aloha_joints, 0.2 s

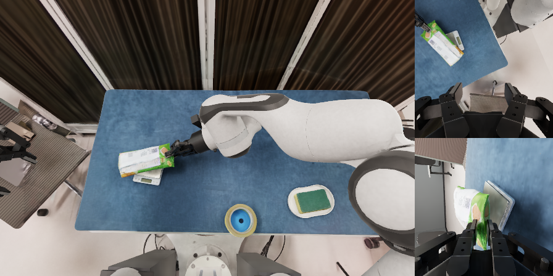R joints -24 43 50 -125 57 143 -94, 440 128 89, -23 85 -48, 12 -46 -88, 14. L joints 12 -47 6 -139 5 92 88, 281 358 432, 0 0 -100, -89 46 0, 60. Camera 194 -12 846, 38 2 -92, 3 -100 0
[0.207, -0.823, 0.106, -2.427, 0.079, 1.606, 1.538, 0.71, -0.416, 0.744, 0.866, -2.177, 0.995, 2.489, -1.638, 0.17]

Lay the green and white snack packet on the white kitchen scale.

[0.207, -0.823, 0.106, -2.427, 0.079, 1.606, 1.538, 0.71, -0.381, 0.819, 0.830, -2.138, 0.977, 2.511, -1.666, 0.00]
